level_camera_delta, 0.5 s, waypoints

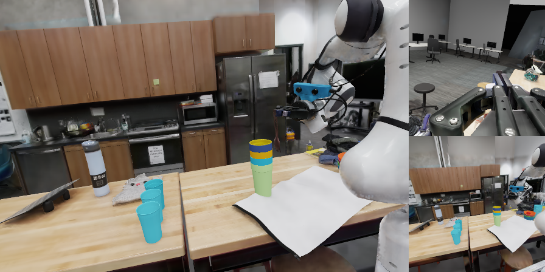R 238 117 702, -83 -10 -54, -53 -12 84, 7. Camera 479, -2 24 97, 99 10 0

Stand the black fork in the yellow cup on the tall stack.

R489440585477506511493
